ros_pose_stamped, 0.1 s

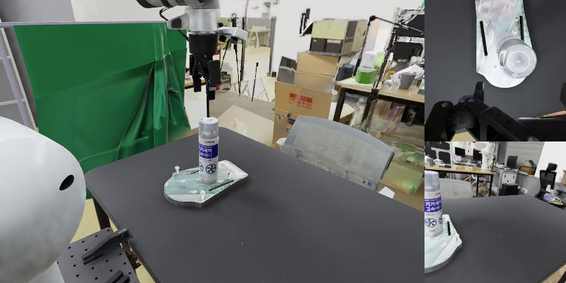R 476 330 305, 0 0 -100, -19 -98 0, 88. Camera 79 -248 506, 53 72 -44, 81 -59 0
pose: {position: {x: 0.4760, y: 0.3296, z: 0.3052}, orientation: {x: 0.996, y: -0.093, z: 0.000, w: 0.000}}
gripper: {position: 0.0880}

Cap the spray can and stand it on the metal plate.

pose: {position: {x: 0.4765, y: 0.3300, z: 0.3055}, orientation: {x: 0.996, y: -0.093, z: 0.000, w: 0.000}}
